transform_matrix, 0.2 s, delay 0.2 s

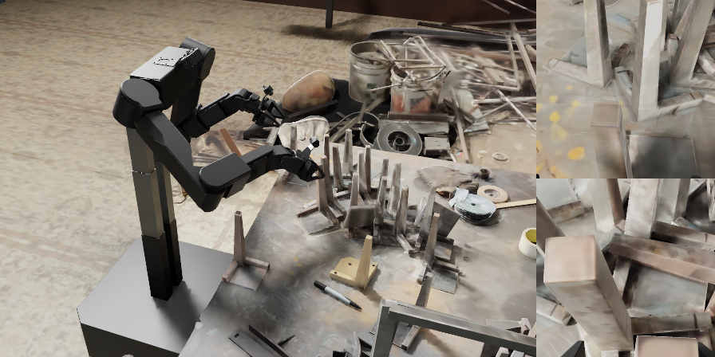R 531 37 170, 60 57 -56, 69 -73 -1, 47. L 308 267 209, 91 2 -41, 2 -100 0, 63. Camera 923 -1520 1234, -29 77 -56, 94 35 0
right matrix: 0.415 0.687 0.596 0.531 0.381 -0.726 0.572 0.037 0.826 -0.010 -0.563 0.170; gripper: 0.047
left matrix: 0.410 0.024 0.912 0.308 0.009 -1.000 0.022 0.267 0.912 -0.001 -0.410 0.209; gripper: 0.063

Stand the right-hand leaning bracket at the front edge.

right matrix: 0.426 0.676 0.601 0.537 0.376 -0.737 0.562 0.035 0.823 -0.013 -0.568 0.164; gripper: 0.003
left gripper: 0.064
